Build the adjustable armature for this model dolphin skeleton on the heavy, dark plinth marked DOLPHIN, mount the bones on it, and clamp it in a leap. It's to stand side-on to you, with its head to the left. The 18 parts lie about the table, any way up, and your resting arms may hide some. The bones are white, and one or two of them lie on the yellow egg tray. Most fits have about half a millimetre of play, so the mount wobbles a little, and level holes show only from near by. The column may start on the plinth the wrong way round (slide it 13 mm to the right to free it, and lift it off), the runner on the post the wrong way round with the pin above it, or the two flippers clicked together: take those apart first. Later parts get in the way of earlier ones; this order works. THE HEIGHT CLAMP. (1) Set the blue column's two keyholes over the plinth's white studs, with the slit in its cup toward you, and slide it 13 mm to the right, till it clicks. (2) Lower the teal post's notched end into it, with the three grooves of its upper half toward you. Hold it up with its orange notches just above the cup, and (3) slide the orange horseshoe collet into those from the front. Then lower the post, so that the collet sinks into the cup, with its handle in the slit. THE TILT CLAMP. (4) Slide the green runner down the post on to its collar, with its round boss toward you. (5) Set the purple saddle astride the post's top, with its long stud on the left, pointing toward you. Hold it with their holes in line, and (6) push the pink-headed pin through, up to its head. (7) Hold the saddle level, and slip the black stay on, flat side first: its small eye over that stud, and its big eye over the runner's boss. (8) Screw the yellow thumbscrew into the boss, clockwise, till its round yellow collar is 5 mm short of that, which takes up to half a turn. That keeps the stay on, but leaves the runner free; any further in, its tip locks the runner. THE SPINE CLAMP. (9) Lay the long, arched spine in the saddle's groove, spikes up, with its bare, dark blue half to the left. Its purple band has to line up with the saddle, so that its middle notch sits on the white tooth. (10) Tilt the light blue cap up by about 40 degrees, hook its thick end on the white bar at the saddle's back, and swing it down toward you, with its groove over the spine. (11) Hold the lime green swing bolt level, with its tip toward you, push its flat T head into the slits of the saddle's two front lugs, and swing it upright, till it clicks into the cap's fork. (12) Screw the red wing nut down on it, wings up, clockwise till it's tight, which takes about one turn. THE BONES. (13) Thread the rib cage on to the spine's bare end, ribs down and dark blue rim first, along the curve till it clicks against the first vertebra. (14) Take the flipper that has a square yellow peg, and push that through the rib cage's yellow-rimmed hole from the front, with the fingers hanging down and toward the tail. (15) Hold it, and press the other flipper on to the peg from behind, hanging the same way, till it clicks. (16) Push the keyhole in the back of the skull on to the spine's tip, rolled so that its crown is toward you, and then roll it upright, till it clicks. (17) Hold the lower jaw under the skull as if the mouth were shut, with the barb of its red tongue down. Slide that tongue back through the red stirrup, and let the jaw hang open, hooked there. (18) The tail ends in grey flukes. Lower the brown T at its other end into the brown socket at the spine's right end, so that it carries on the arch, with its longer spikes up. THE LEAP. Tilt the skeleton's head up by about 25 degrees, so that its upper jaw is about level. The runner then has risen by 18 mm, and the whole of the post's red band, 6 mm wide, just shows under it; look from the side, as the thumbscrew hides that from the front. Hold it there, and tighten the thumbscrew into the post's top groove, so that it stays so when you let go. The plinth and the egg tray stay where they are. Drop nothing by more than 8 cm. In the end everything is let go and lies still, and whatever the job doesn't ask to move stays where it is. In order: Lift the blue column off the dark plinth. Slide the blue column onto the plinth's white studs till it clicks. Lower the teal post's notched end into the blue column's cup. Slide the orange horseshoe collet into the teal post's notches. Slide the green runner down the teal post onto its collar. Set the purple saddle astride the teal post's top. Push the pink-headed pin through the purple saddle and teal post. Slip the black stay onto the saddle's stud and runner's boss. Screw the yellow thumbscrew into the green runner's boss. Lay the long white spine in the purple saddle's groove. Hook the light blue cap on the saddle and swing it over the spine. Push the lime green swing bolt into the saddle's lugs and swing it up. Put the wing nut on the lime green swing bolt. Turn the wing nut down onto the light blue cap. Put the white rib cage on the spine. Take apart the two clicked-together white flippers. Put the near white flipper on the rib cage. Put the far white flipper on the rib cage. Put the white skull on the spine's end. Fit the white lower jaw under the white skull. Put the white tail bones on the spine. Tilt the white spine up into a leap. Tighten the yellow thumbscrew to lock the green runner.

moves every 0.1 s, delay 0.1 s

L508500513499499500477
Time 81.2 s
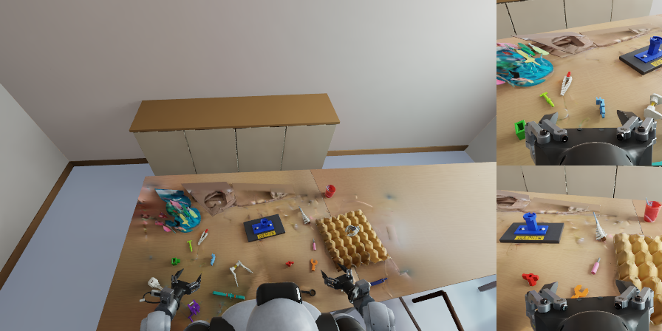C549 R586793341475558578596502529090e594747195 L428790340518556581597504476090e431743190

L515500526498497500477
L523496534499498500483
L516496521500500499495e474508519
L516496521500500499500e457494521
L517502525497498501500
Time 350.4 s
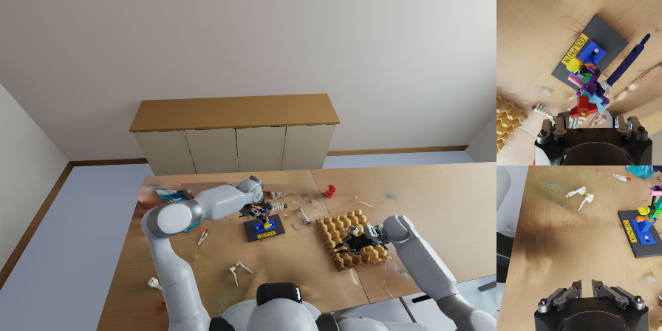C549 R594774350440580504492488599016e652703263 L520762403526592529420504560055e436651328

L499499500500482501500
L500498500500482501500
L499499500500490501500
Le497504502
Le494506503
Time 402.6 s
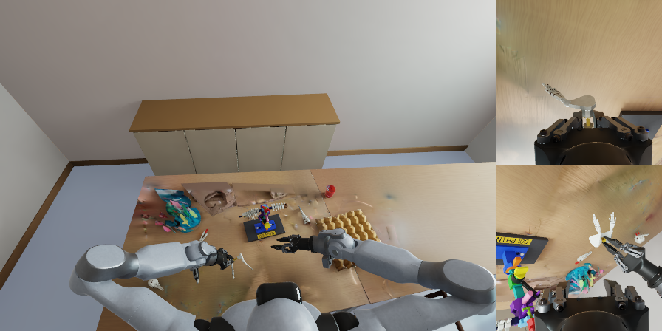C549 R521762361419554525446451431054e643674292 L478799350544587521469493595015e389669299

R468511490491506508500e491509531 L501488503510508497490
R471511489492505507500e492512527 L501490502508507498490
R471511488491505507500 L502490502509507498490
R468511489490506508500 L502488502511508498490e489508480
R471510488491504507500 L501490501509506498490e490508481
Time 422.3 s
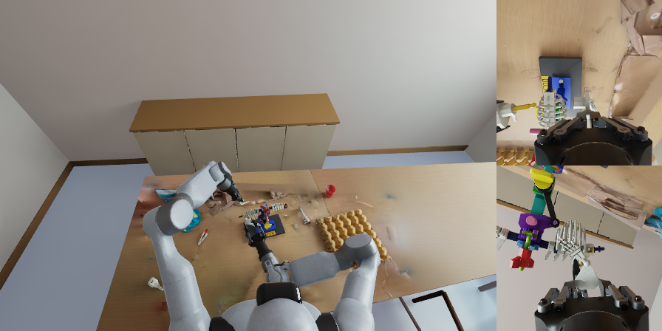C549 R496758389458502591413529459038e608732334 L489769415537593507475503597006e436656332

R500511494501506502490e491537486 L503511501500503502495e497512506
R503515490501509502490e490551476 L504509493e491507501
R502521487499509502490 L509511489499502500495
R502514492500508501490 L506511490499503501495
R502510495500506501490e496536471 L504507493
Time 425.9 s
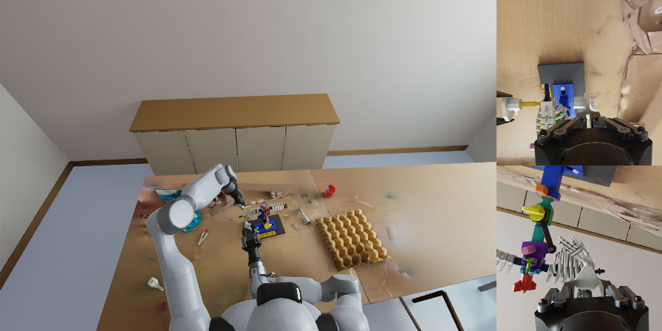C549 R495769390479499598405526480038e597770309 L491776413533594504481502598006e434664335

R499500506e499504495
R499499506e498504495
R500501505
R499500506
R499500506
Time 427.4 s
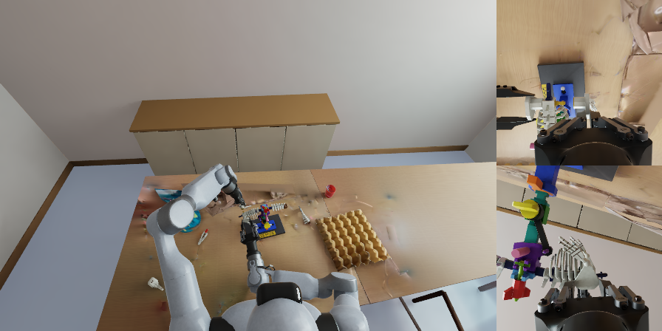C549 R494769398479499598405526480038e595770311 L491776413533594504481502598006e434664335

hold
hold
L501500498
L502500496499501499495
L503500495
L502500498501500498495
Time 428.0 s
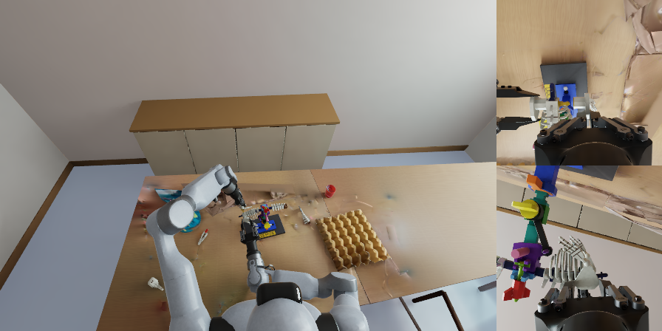C549 R493769398479498598405526480038e595770311 L492776412534594503481503598006e434664335

L501500499e494502498
L501498500
L502498500
hold
hold
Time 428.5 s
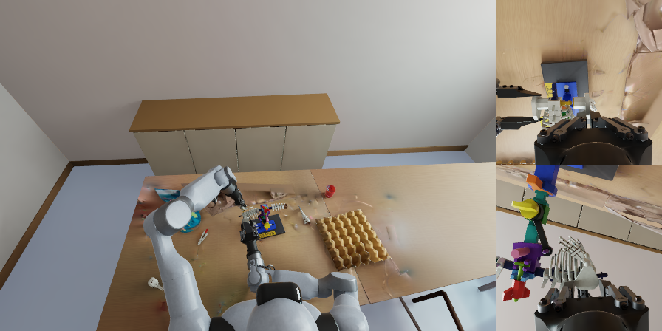C549 R493769398479498598405526480038e595770311 L492776411535593504481503598006e432664335

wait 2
L500499499
L501499496
L501500494
L501500494
L501500495
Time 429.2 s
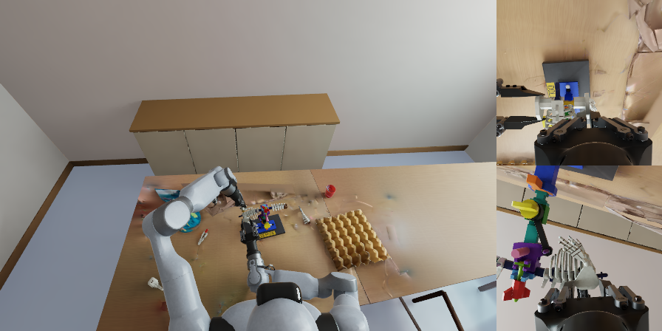C549 R494769398479498598405526480038e595770311 L493776410535593504481503598006e431663334

L501500495
L502500494
L502500494
L502500493
L503500492498501500495
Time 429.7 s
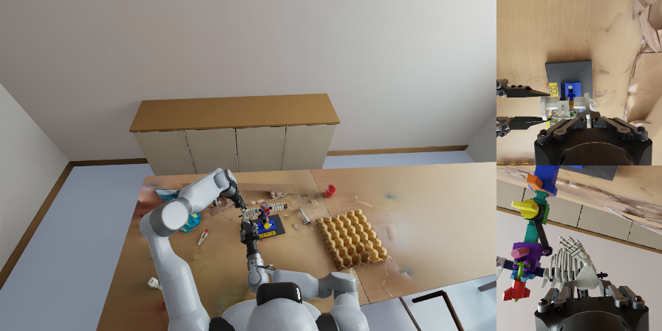C549 R493769398479498598405526480038e594770311 L493776408535593505481502598006e430662333

L503500493
L502500497e496503500
L502501497e496504500
L502501499
L501500501500500500495
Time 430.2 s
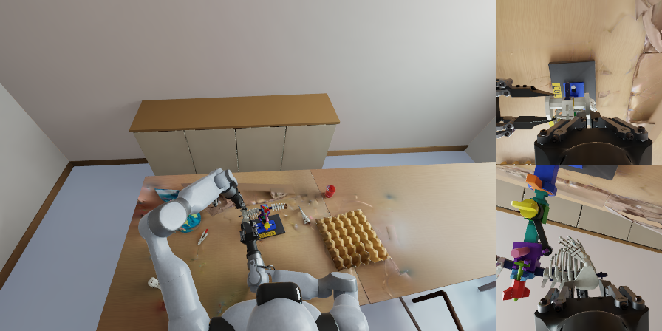C549 R493769398479498598405525480038e594770311 L493776407535594503482503598006e429663333

hold
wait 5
R501500500501500500514 L500500500500500500514
R500500500501500500510 L500500500500500500510
R500500500500500499509 L500500500500500500508
hold
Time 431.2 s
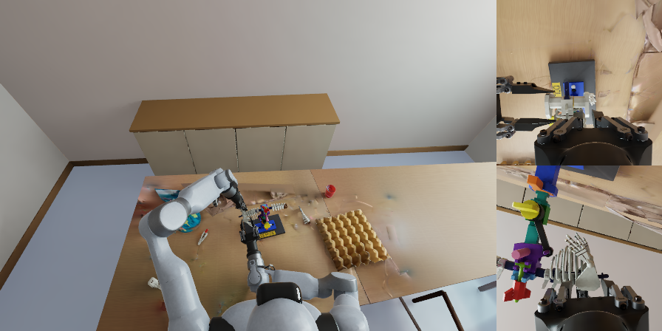C549 R494769398479498598405526480046e595770311 L493776407535594503482503598014e429663333

R499498499
hold
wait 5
R502500489 L495489499
R505500477 L491478499
R508503471 L487475498501498499540
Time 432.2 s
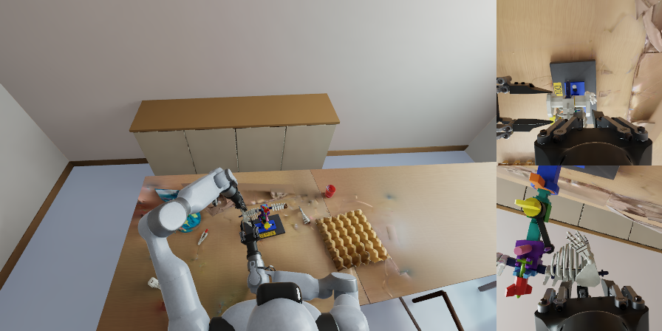C549 R494768395479498598405526481047e596770310 L492773406535594503482504598015e428662332

R510503472 L486478496500497497540
R520502479499497500500 L485490491499495494536
R530502485498495500500 L485499491498493492518
R535500489499495500500 L486505488497493492507
R533499488498495500500 L486505488498492491500
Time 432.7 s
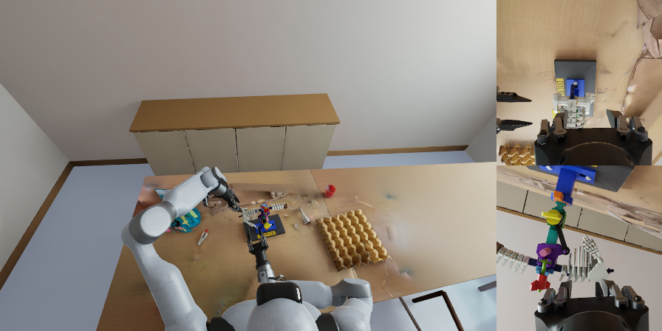C549 R504769385475499597406526476047e608767304 L486766404543590506474506596060e419660325

R534500488498495499500 L486506487498492490500
R535499488498495500500 L484506487498492490500
R521500492499496500500 L491505491499495494500
R521500492499496500500 L491506490498495495500
R528500490499495500500 L490505489498493492500
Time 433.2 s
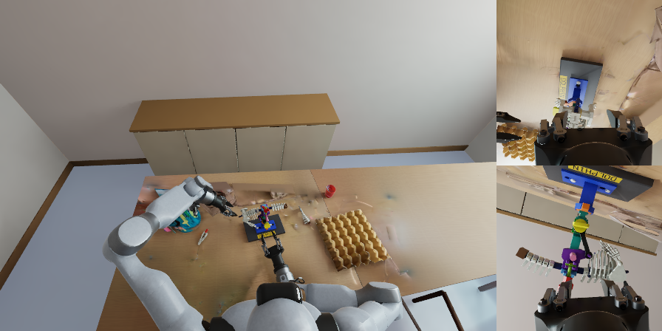C549 R519769380467501595409526468047e628754297 L480768400554584510463513592061e406664318

R536500490499496499500 L485506489498491491500
R521499493499497499500 L491505491498495495500
R522500492499497499500 L492505491498495495500
R529499490498496500500 L489504490497492493500
R537501490498496499500 L484507488497490492500
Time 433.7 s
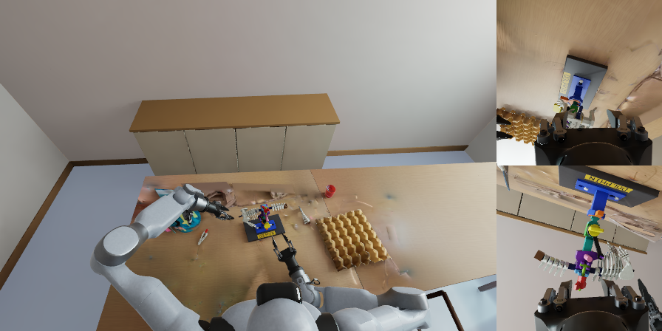C549 R532768376461503592411526462047e641739288 L475770396562577514454521586061e397669311

R521500493499497500500 L491505491498494495500
R522501493499497499500 L491504491498494495500
R528500490498495499500 L489503490497492494500
R537501490498495499500 L485506488496490493500
R523500494 L492504492498494496500
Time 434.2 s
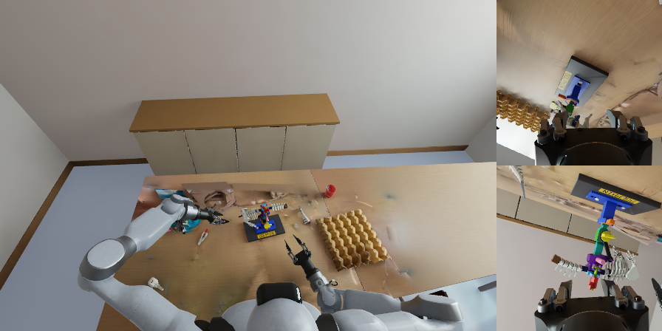C549 R546768371454505589415525454047e649720277 L468772392568571520444531577061e389674302

R524502494499498499500 L491504491498494496500
R529501491499496499500 L488503490497491495500
R539502490498496498500 L484507488495489494500
R525502494499498499500 L492503491497494496500
R525502494499498499500 L491503492497493497500
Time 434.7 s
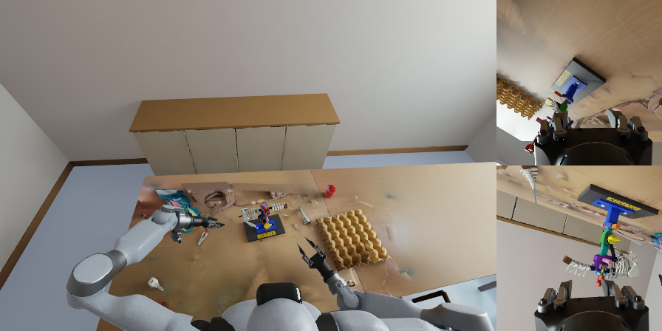C549 R560767367448507585418525448047e652703268 L463774389570567527437539567061e383678293

R529501491498495499500 L488503491496491496500
R540503491498496498500 L485506487495489495500
R526501495 L492504492498493497500
R525502494499498499500 L493503491497494497500
R530499491499495500500 L489503490496491496500
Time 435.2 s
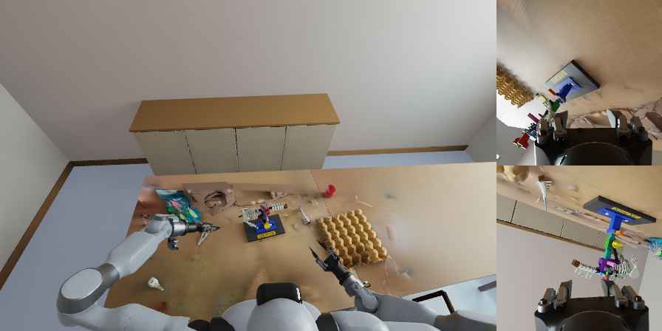C549 R572767363443509582422524443047e651693259 L457775385569564533430547554061e379683284

R542498490500495500500e487528414 L484506488495489496500
R534498493500497502500e487531428 L492503492497494497500
R535498492500497503500e485533437 L493502493497494497500
R537498492500496502500e485528453 L488503491495491497500
R541498493500497500500 L485506487494489497500
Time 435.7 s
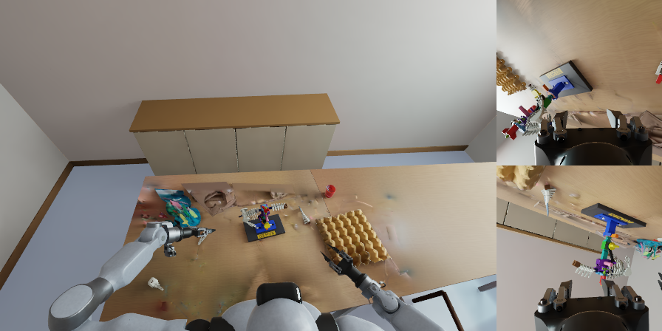C549 R585767358436511576427523435047e647700234 L451777382567564539426554539061e375689274

R527499497 L492502492497493498500
R512499501 L490503490496491497500
R502499500e492518484 L481506486492486497500e498538461
R502499500e489523480 L477507483491484496500
R502498501 L478504484491484497500
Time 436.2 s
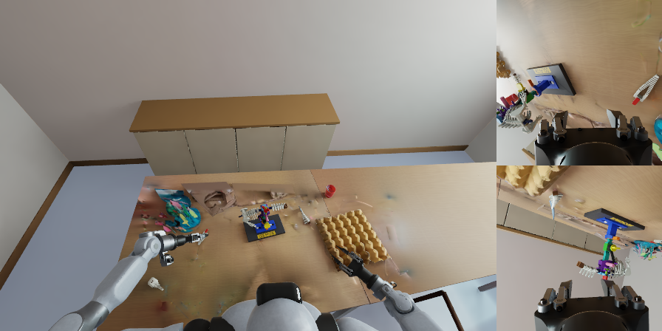C549 R593767357435511575428523434047e643707225 L441781376560566544422560516061e374702258

L477505483491484497500e508541463
Re489522485 L477504483491484498500e509530469
Re486529480 L476506483490484499500
L475507482489486500500
L474509481488486500500
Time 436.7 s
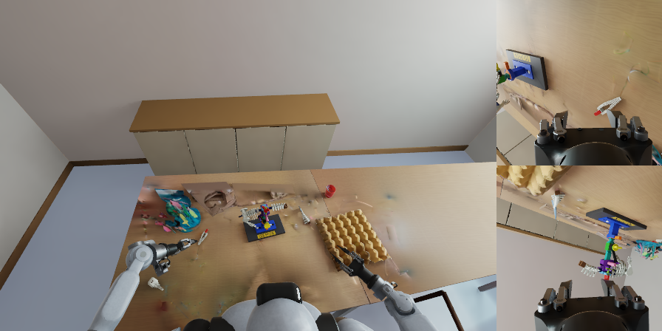C549 R594767357435511575428523435047e639714220 L426786367547575547424561477061e377716242

Re486527486 L472509481488485500500e502493488
Re482533483 L472509480488486501500e500489491
R500498502 L471510479487487502500
L481506488492492502500
Re486524490 L479506488493493502500
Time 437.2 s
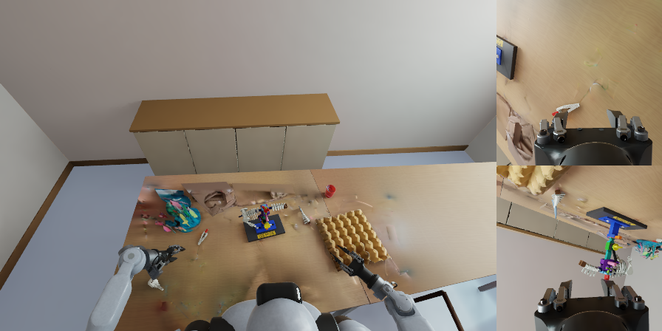C549 R593767357435511575428523434047e636721216 L413791359535585539432552449061e377714238

Re483529488 L474509483489491502500
L477507486491492502500
L478507487491493503500
Re488519493 L474509482489491503500
Re485523492 L476508486491493502500
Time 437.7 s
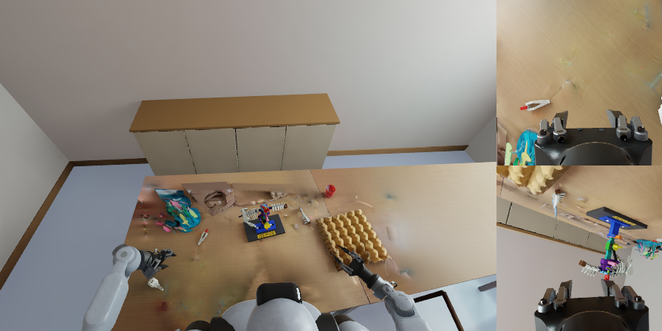C549 R593767357435511575428523434047e633726214 L402795351528592529437540433061e377712239

L476508485490494503500e497489508
L472509482488494504500e496488511
L473509483489495503500
Re488517495 L472510483489495503500
Re487518495 L473509482489496504500
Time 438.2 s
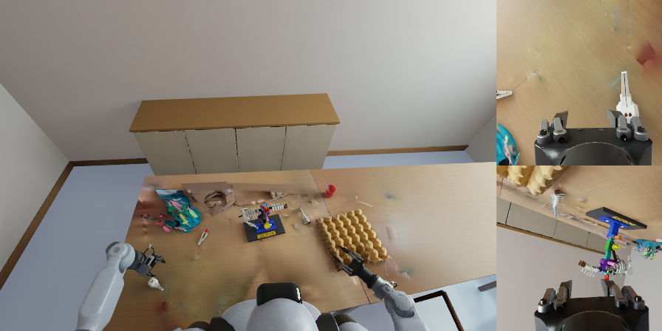C549 R593767357435511575428523434047e630730213 L390799343521597513443523421061e376708243

R501498501 L476508484490496504500
L483507488493497502500
L489510492495498501500
Re491512497 L492513493496499501500
Re490514497 L494513493497499501500
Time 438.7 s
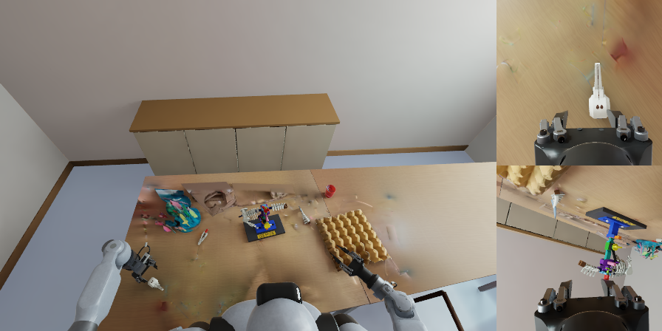C549 R593767357435511575428523434047e627734212 L380804337516599501446510416061e375706248

L495510494
L496508496498499501500
L497507497
L498506497498499500500
Re493509499 L497506496
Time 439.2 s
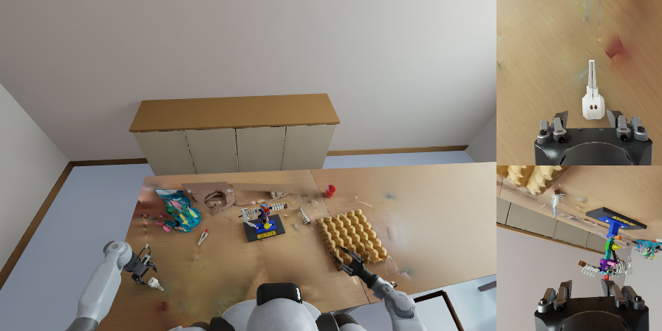C549 R593767357435511575428523434047e625737211 L379808336515599498447507416061e374705250

Re493510499 L497506497498500501500
L497506496
L499504498
L499502498
hold
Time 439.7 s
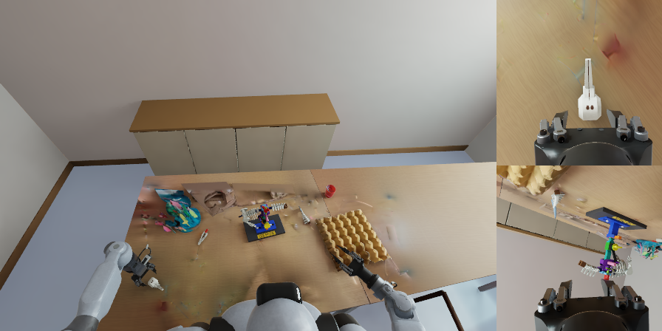C549 R593767357435511575428523434047e624739211 L378810335514599497447505416061e374704251

hold
hold
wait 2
L501509497499499500500
L502516495498500500500
L501513495
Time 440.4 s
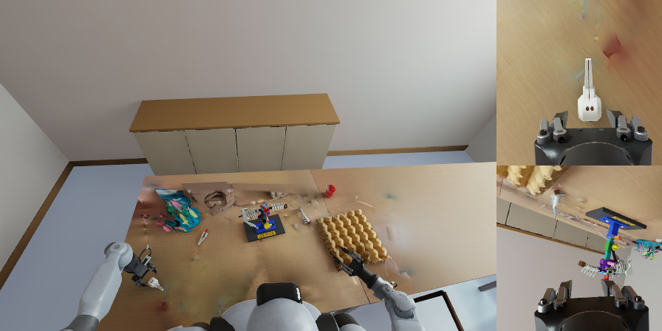C549 R593767357435511575428523434047e623739211 L378813334514599495447504415061e374704252

L500510497
L501510499
L501511498
L501507499
L500505499
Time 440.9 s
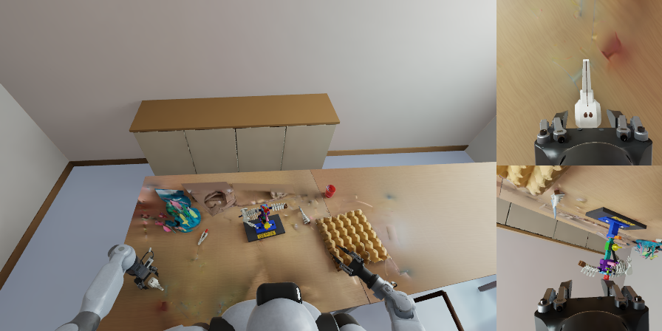C549 R593767357435511575428523434047e623739211 L378818333514599495447503415061e374703254

L501505500
L501506500
L500507499
L500507499
L500505499
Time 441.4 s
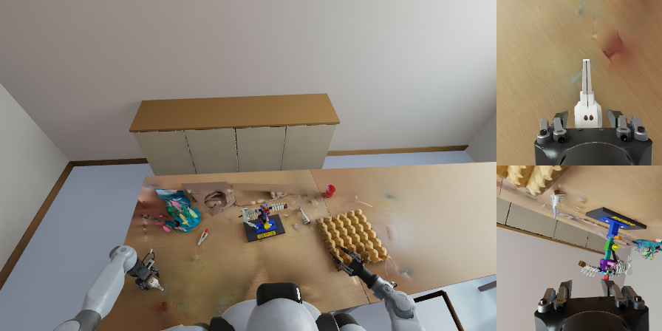C549 R593767357435511575428523434047e623739211 L379820333514599495447503415061e374702255

L500502500499500499460
L500500501500499500460
L500500501500500500460
L501500500500500500463
L500500500500500500463
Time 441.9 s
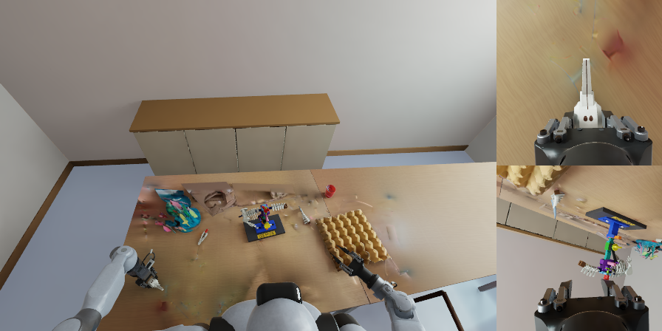C549 R593767357435511575428523434047e623739211 L379821332514599494447503415038e374702256

L500500500500500500463
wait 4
L500488500
L500476500
L504472507503502501490
L508475510504504503490
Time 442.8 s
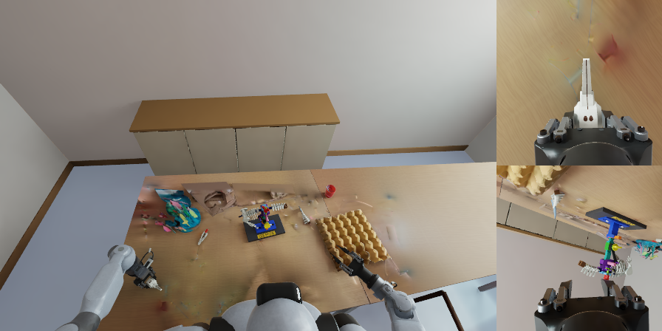C549 R593767357435511575428523434047e623739211 L378816332514599494447502415038e374703253

L516483514506508508490
L521489519509511511490
L528491519509514511490
L527491519509514511490
L527491519509514511490
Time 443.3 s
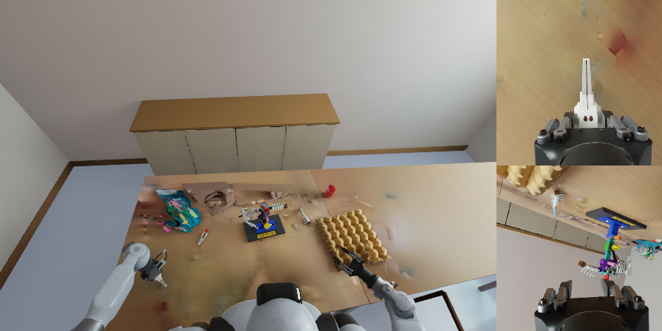C549 R593767357435511575428523434047e623739211 L385809339496600505433501425038e374705249

L527492517508513512490
L527494517508513512490
L528494517508514511490
L527494515508514511490
L527494515508514512490
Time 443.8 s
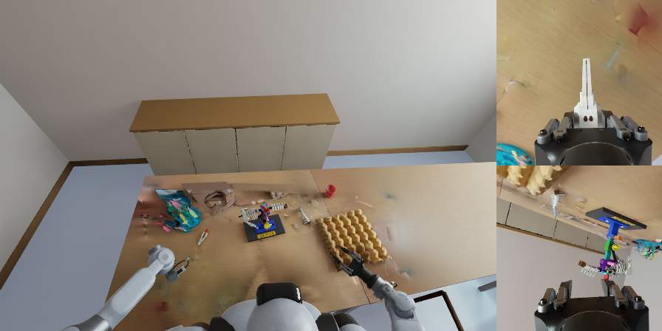C549 R593767357435511575428523434047e623739211 L396805349477594524419495442038e374703254

L528495515508514512490
L528495514507513512490
L527495514507513512490
L526495515507514512490
L525496514507513512490
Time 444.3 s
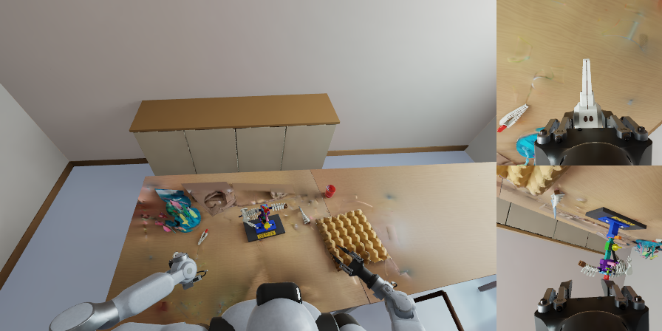C549 R593767357435511575428523434047e623739211 L408801358464582545410483460038e374699269

L525496514508513512490
L526496514507514512490
L525496513507513512490e514495550
L525495515508513512490e518497552
L524496515507513513490
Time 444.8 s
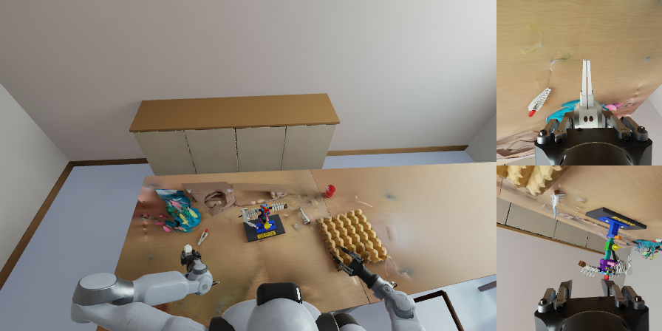C549 R593767357435511575428523434047e623739211 L419798367461564566408467477038e379698291

L522496515507512513490
L522496516507513513490
L522496516508513513490
L522496516508512513490
L517498513508510512490
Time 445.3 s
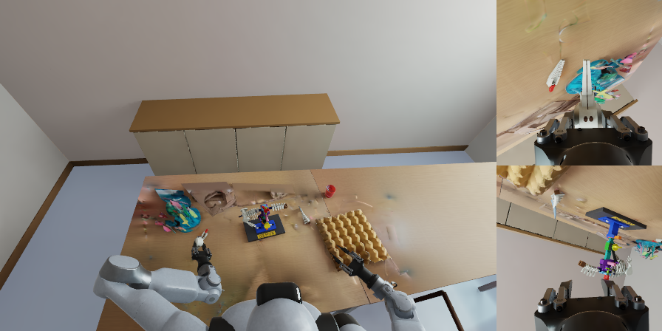C549 R593767357435511575428523434047e623739211 L432794376467543584415447493038e386705305

L518497515508510511490
L520496516508511512490
L521495517508512513490
L521495517508512513490
L521495517508512513490e505512503
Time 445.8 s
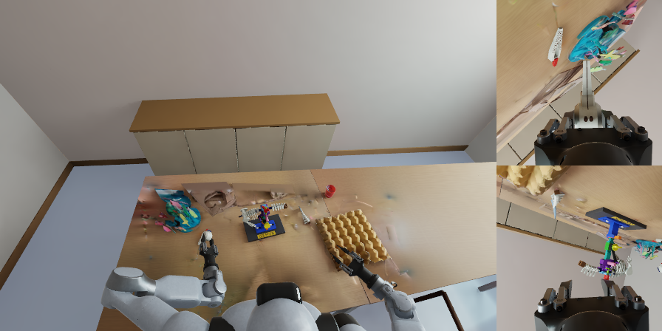C549 R593767357435511575428523434047e623739211 L443790384479523595428431500038e386720301

L521494518508512513490e503512499
L518495517508511513490
L520494518509512513490
L521494518509512513490
L520494518509512513490e503504503
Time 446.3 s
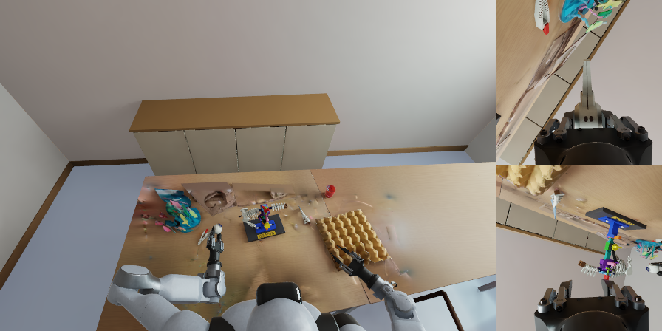C549 R593767357435511575428523434047e623739211 L455787392498505600446416503038e388723304

L521493519509512513490e503502504
L517494519508511513490
L519493518508511512490
L510495512506506508490
L509496508503503505490
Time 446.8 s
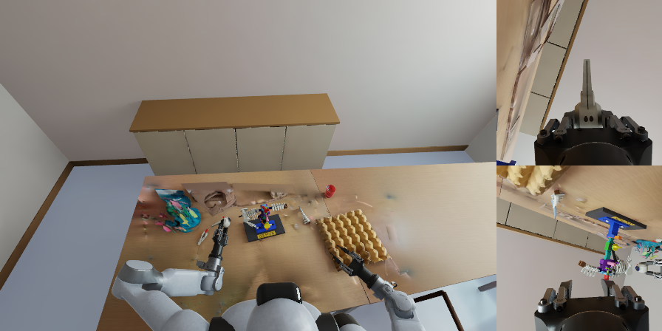C549 R593767357435511575428523434047e623739211 L465784401519492598465406499038e391723309

L512495506502502503490e509494515
L513494506502502502490e510493517
L511495504502502502490
L507496504
L506496503
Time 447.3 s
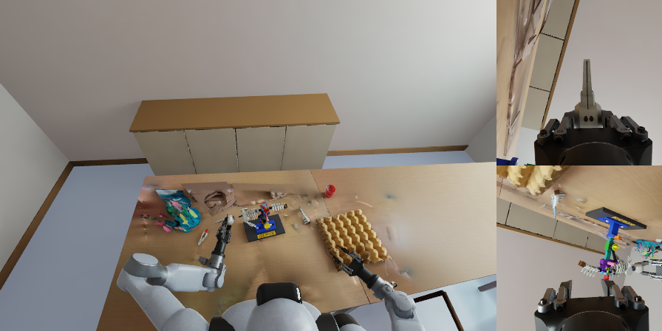C549 R593767357435511575428523434047e623739211 L470782403523490597469405498038e394721314

L506496504501501501490
L506496503e506494510
L506496503501501501490e507494511
L507497503
L503498502
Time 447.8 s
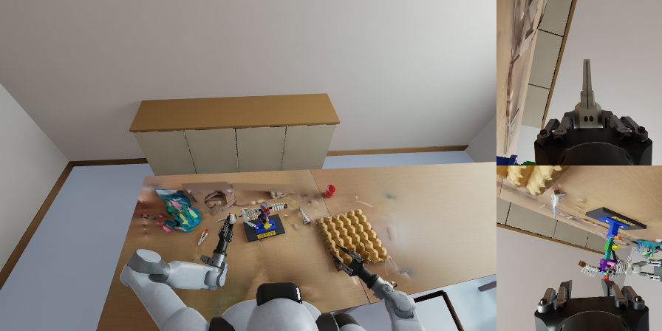C549 R593767357435511575428523434047e623739211 L473781404524490596470405497038e397720317

L501498501
L500498501
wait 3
L502499500501501501490
L504500498
L505501497
L506501496499501500490
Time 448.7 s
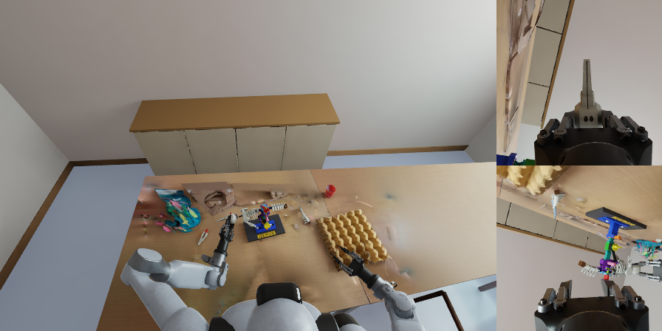C549 R593767357435511575428523434047e623739211 L475780404525489596471404496038e397719318

L505501497
L502500498
hold
Le502498503
Le502498503
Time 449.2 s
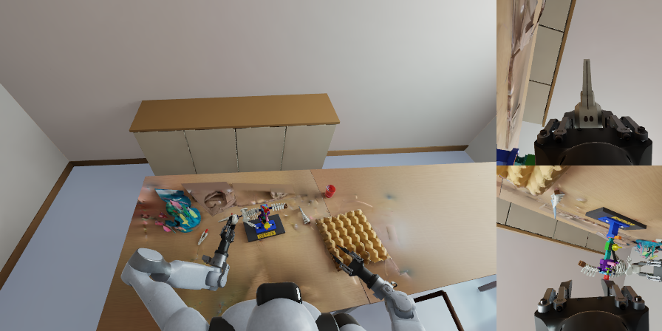C549 R593767357435511575428523434047e623739211 L476781403526490596471404498038e397719318

hold
hold
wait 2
L502500500
L505499501
L506498501
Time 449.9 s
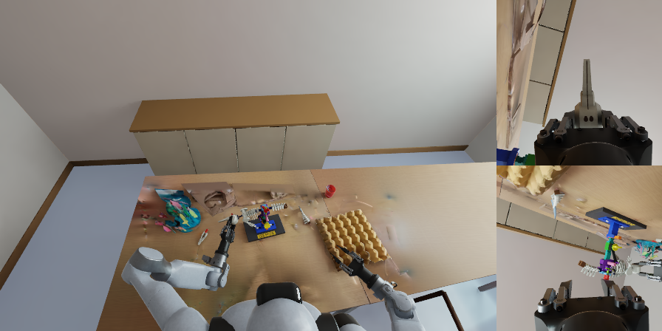C549 R593767357435511575428523434047e623739211 L477781403526490596471404498038e398719319

L506497501
L505497502
L506497502
L508497501
L510497501
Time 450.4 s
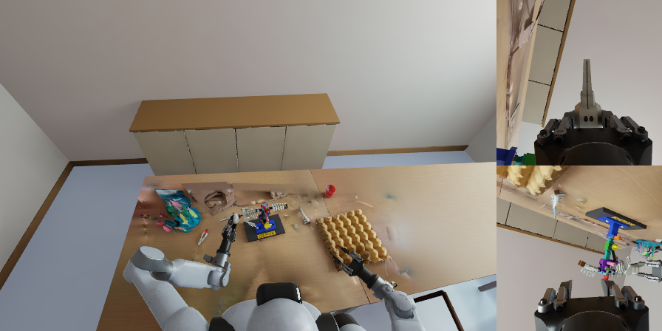C549 R593767357435511575428523434047e623739211 L479780403526490596471404498038e399719320

L504498501
L503498501
L504498501
L506497501501501500490
L504497501
